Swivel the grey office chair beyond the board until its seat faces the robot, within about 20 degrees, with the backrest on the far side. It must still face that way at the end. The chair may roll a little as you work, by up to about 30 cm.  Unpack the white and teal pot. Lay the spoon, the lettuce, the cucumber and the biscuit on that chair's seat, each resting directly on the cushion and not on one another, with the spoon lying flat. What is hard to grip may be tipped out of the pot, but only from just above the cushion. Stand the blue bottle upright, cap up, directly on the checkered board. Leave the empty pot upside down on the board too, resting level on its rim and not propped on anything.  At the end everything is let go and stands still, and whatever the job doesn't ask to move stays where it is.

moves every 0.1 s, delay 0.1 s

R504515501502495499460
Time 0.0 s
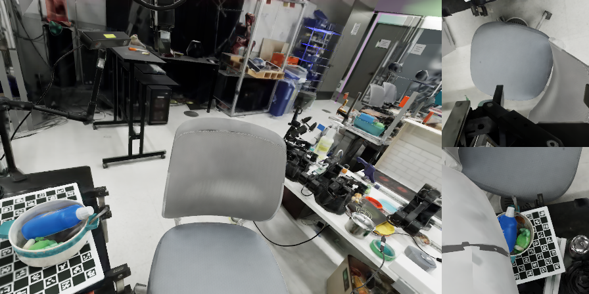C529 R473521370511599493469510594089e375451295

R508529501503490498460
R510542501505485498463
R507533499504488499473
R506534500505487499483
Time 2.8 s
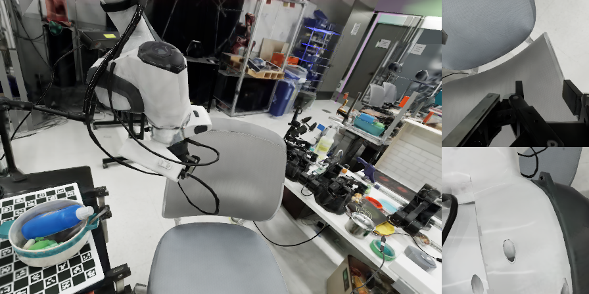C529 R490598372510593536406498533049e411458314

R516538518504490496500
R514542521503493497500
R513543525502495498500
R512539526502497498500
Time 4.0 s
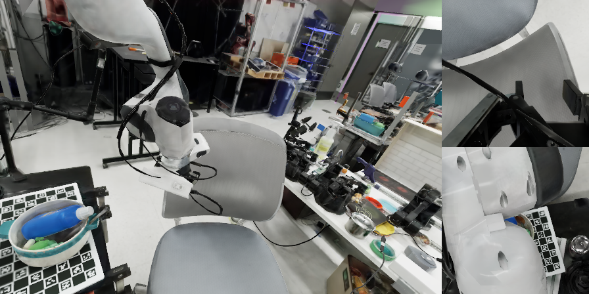C529 R491622392508591540403499523049e429475330

R512499523502505498500
R514500524502507498500
R519501530503510498500
R523501535504513498500
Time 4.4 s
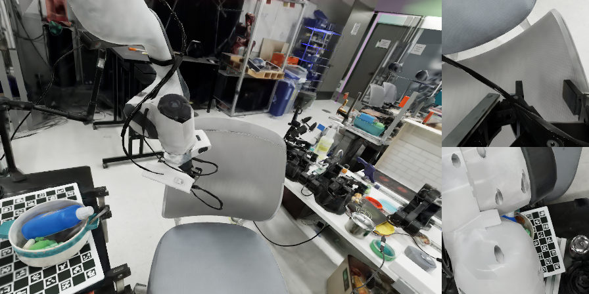C529 R493621397510591541403499526049e429477332

R529502540504515497500
R533502544505516497500
R527503539505513498500
R529504540505514498500
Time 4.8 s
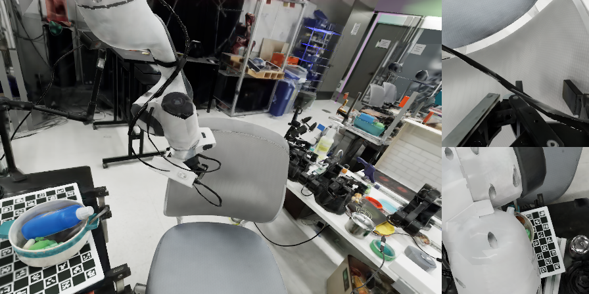C529 R501621405518589542408501539049e431482336

R532504541506515498500
R527504535504512498500
R532504535505513498500
R536504535505514497500
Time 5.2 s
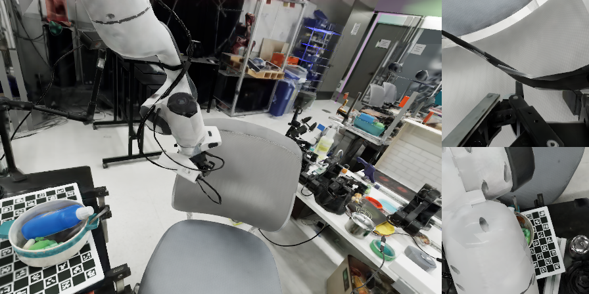C529 R509621413525587543413500550049e433487340

R530504529504511498500
R536504529503512497500
R540504529503513496500
R534504525503510496500
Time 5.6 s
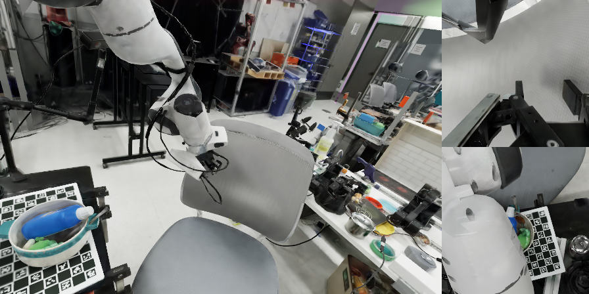C529 R517621419531585542420499561049e433493345

R539504524503511496500
R544504524504512496500
R537504521503510497500
R540504520503511496500
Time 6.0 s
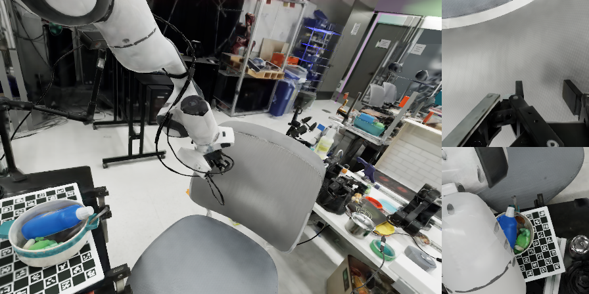C529 R528621423539583540428500570049e432500351

R545503519503512496500
R537503517503509497500
R540503515503509496500
R538504514503508497500
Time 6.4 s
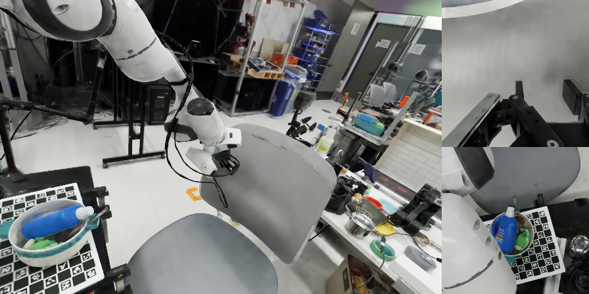C529 R538621425546581537437501578049e431508355

R537504513503508497500
R528503512502505498500
R524503512502504498500
R520503511502504498500
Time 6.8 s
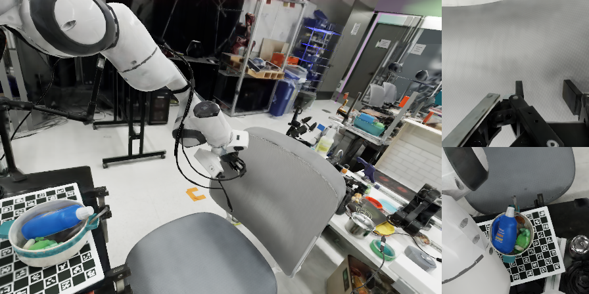C529 R547621424551579534444501583049e431515358

R518503511502503499500
R516503512502503499500
R514503512
R512503512501501500500
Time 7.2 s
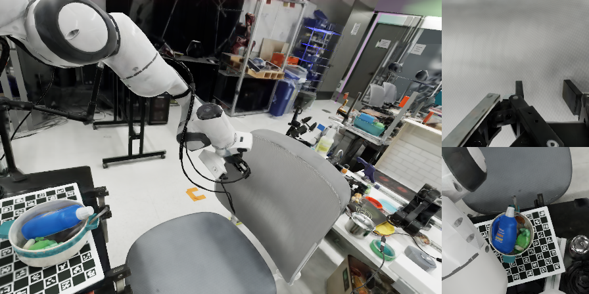C529 R551621424554578532448501585049e431519359

R511503513501501500500
R510503513501501500500
R508503514
R505503515
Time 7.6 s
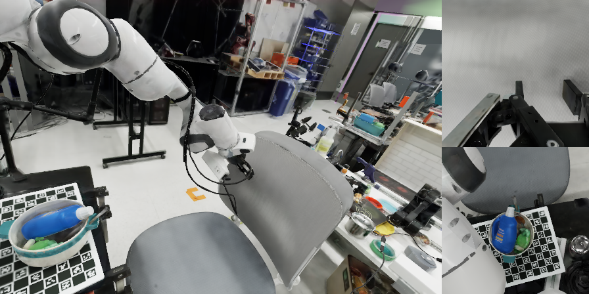C529 R555621423556577530451502587049e431522359

R502503515
R500504516
R499504516
R498504516
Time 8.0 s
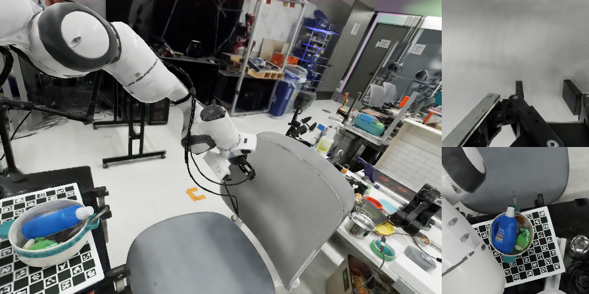C529 R556621423557577530451502587049e432523359

R498504516
R498504516
R498504516
R498504516
R498504516
R498504516
R498504516
R498504516
R498504514501498502500e501508500
R497507508501499506500e504503498
R495511499501500511500e507496494
R491515486501501518500e512486488
R486516471500502524500e517474481
R479511457500504529500e520461473
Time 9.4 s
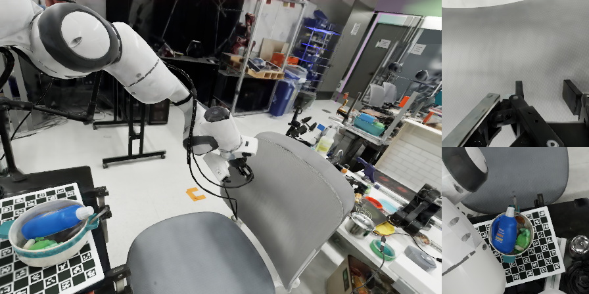C529 R554626421549582529452497588049e433522358

R466505446500505534500e521447467
R449497439499505539500e518437461
R431489435498505542500e514430456
R414479431497505544500e509426452
